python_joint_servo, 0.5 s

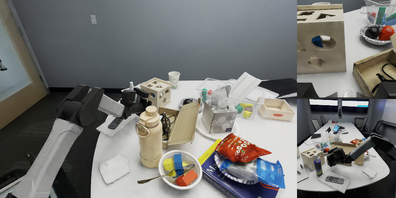R joints 22 148 100 25 21 9, 626 192 29, 93 -1 -37, -1 -100 -1, 37. Camera 123 -333 569, 59 62 -52, 70 -71 -4
arm.servo_j([0.379, 2.591, 1.750, 0.437, 0.361, 0.156])
arm.gripper.move(0.037)

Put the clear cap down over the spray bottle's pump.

arm.servo_j([0.372, 2.614, 1.760, 0.444, 0.357, 0.150])
